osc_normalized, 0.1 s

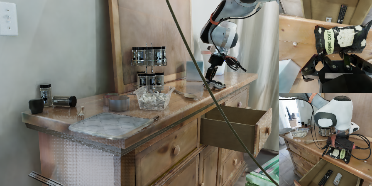R 638 -375 317, 28 8 -96, -36 93 -2, 60. Camera -231 906 547, 74 -65 -19, -66 -75 0

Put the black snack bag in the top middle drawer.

[-0.103, -0.041, 0.017, 0.000, 0.000, 0.000, -0.36]
